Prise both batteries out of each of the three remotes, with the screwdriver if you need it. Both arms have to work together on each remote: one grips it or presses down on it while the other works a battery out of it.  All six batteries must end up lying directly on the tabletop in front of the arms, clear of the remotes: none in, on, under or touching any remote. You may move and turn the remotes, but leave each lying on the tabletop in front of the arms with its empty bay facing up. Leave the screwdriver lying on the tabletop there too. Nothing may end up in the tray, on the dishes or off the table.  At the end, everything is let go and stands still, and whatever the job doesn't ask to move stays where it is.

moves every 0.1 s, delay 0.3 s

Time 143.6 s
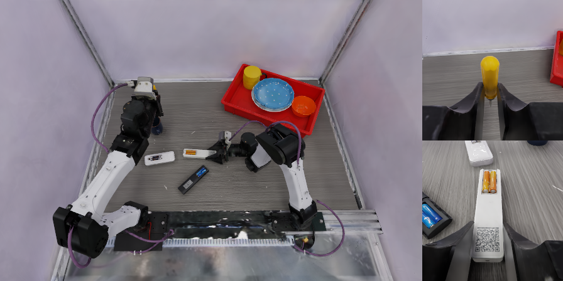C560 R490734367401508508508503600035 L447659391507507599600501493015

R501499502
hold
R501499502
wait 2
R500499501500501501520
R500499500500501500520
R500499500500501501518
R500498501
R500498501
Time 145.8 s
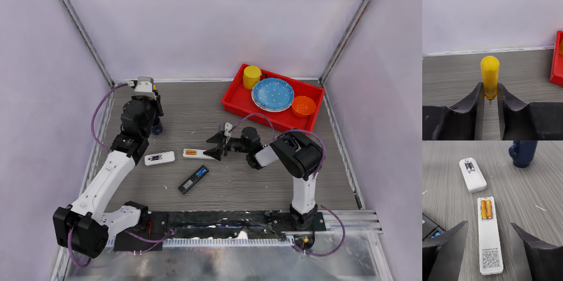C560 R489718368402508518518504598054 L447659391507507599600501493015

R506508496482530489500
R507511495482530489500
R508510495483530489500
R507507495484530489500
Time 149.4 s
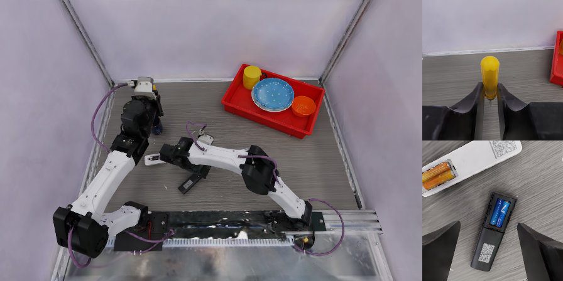C560 R482727348522587544587502452076 L447659391507507599600501493015

R500498501
R499499502
R499498502
R498499502
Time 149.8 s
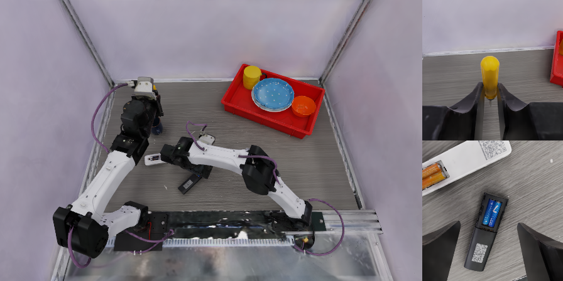C560 R484726347526587543587498452076 L447659391507507599600501493015

R499499502
R499499502
R499499502
R499499502
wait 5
R500508500
R501515499
R503520498
R504517497
R502513498
R501511499
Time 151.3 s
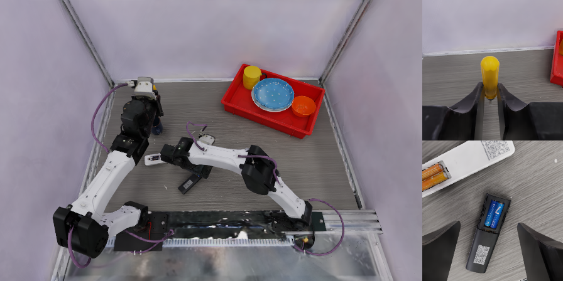C560 R484728348525587543587498451076 L447659391507507599600501493015

R502512499
R502511498
R502511498
R503512498
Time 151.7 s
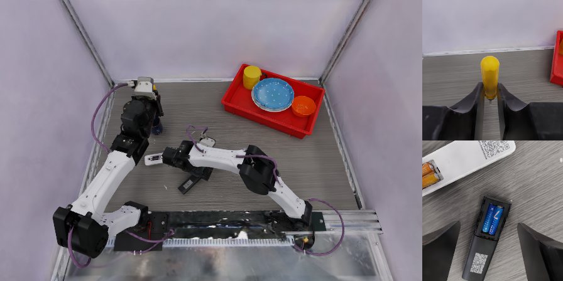C560 R484733348525587543587499451076 L447659391507507599600501493015

R504513498
R504511498
R504509498
R505508498
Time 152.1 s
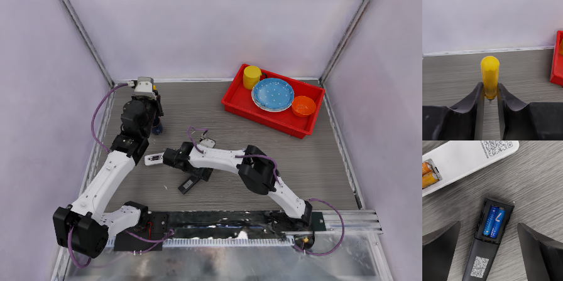C560 R484734348524587543587500451076 L447659391507507599600501493015

R505507497
R506507497
R506507497
R505507497
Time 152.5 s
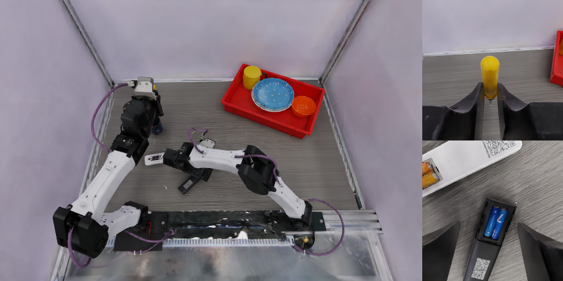C560 R483735348523587544587501451076 L447659391507507599600501493015

R503504498
R501503499
R501502499
R501502499
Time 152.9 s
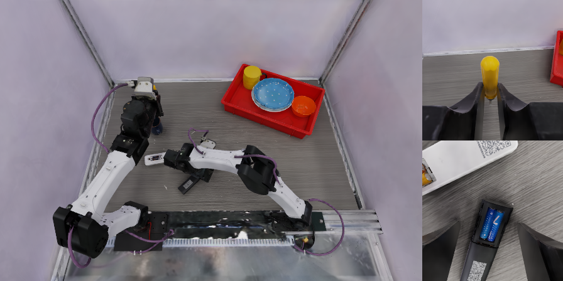C560 R485736347525587543587499451076 L447659391507507599600501493015

R501502499
hold
hold
R500501500500499500460
R500501500500499500460
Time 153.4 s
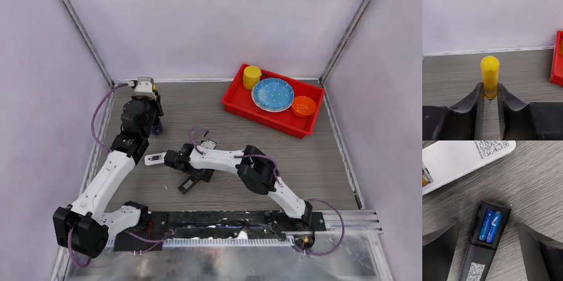C560 R485737347525587543587499451076 L447659391507507599600501493015

R500500500500499500460
R499500500500499500480
R499500500500500500480
R499500500500500500480
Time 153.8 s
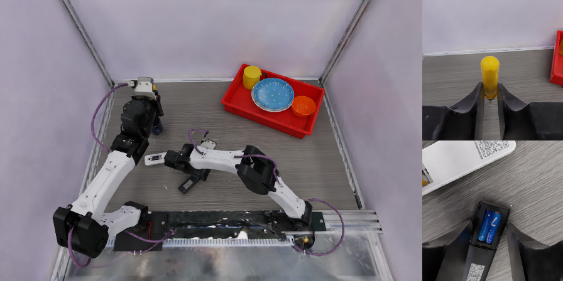C560 R485737348525586543587499451045 L447659391507507599600501493015

R500485500500499500490
R500469500
R500456500500497500490
R499444500500496501490
R502447503500488500490
R504451505500481500490
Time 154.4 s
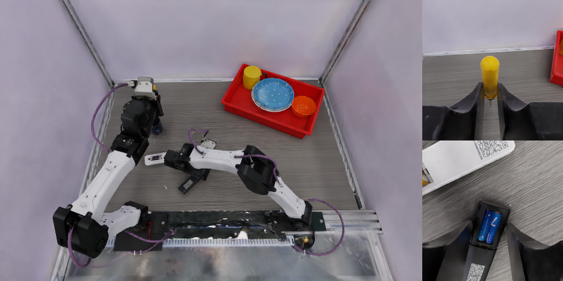C560 R485735348526586543588498452045 L447659391507507599600501493015

R505461510500475500490
R503470515500472500490
R501481523500471501490
R497487529500470502490
